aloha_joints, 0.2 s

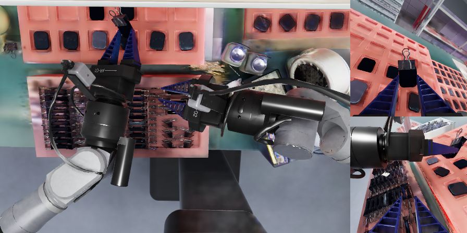R joints -34 -39 52 -113 -73 34 -109, 281 118 191, 11 92 -38, 94 -22 -27, 25. L joints 2 55 -38 -129 -41 43 -26, 412 201 197, 95 -15 -29, 2 -86 52, 34. Camera 368 92 788, -22 0 -97, 1 -100 0
[0.028, 0.961, -0.661, -2.253, -0.709, 0.758, -0.446, 0.33, -0.590, -0.686, 0.914, -1.978, -1.279, 0.585, -1.901, 0.24]

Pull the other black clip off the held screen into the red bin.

[0.028, 0.961, -0.661, -2.253, -0.709, 0.758, -0.446, 0.19, -0.592, -0.656, 0.882, -1.899, -1.382, 0.540, -1.942, 0.25]
